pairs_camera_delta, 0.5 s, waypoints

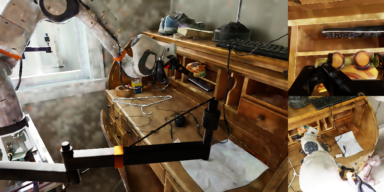R 230 -120 1020, 78 37 50, -34 -42 84, 71. Camera 751, 0 -91 -41

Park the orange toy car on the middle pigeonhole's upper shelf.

position x=+50 y=-4 z=+24 rotation rx=+0.4 ry=-0.5 rz=-0.3 grip=-41
